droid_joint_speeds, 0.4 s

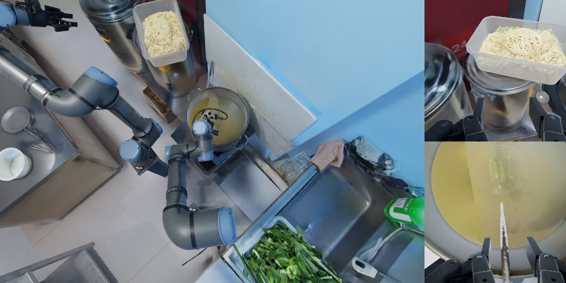R joints -32 -93 -122 -40 83 25, 412 86 282, 24 13 -96, 51 -86 1, 40. L joints 14 -109 -51 -138 41 124, 199 826 656, 81 -11 -58, -14 -99 0, 50. Camera 182 -223 1510, 16 19 -97, 77 -64 0

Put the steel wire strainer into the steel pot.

[0.07, 0.40, 0.17, -0.43, -0.09, 0.05, 0.55, 0.00, 0.00, 0.00, 0.00, 0.00, 0.00, 0.43]
